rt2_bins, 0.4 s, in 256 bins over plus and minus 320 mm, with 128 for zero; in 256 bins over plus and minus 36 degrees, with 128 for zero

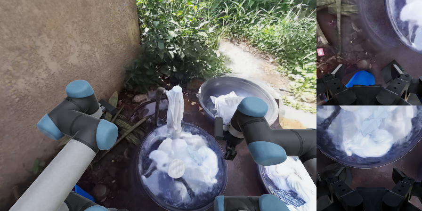R 240 -219 384, 0 0 -100, 96 -29 0, 85. L 322 331 417, -4 0 -100, -66 -75 2, 85. Camera -46 80 1026, 66 -1 -75, -5 -100 -3

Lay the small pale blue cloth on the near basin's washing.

1 128 128 128 128 128 128 1 128 128 128 128 128 128 0
